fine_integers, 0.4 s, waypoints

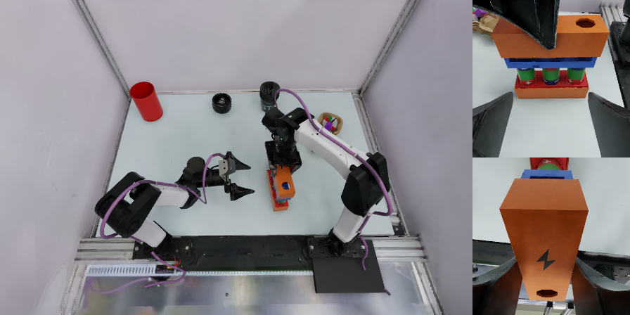R 230 -116 162, 4 2 -100, 12 -99 -1, 52. L 210 -1 153, 12 -99 -4, -99 -12 -1, 87. Camera -183 30 969, 51 1 -86, 0 -100 -2
23005,-11617,16202,-31196,-1841,-649,5241,20957,-80,15254,13241,-11879,12871,8690

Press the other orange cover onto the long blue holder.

23151,-11467,15004,-31169,-1789,-557,4054,20953,-79,15246,13247,-11862,12862,8780
